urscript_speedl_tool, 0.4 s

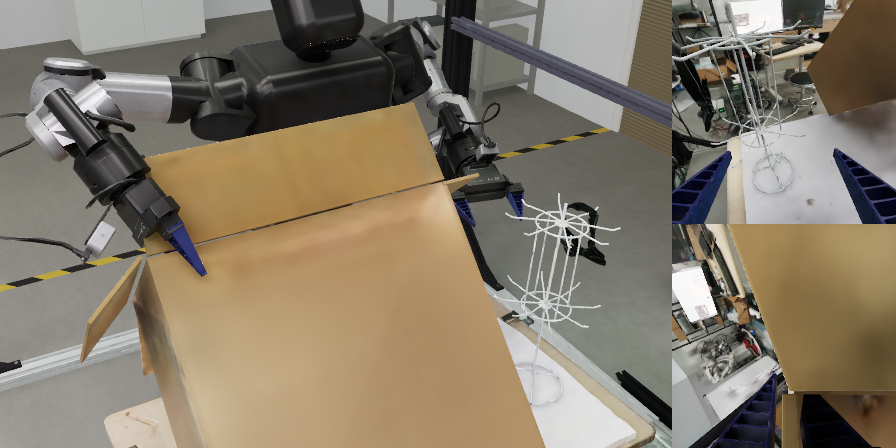R -200 659 990, 60 66 -46, -35 73 59, 20. L 345 875 1522, 21 24 -95, -98 2 -21, 103. Camera 1223, 0 50 86, 100 0 0

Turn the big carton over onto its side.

speedl(in_tool([-0.042, 0.215, -0.089, 0.39, 0.00, -0.14]), a=5) # right
rq_move(205) # right
speedl(in_tool([0.000, 0.000, 0.000, 0.00, 0.00, 0.00]), a=5) # left
rq_move(0) # left
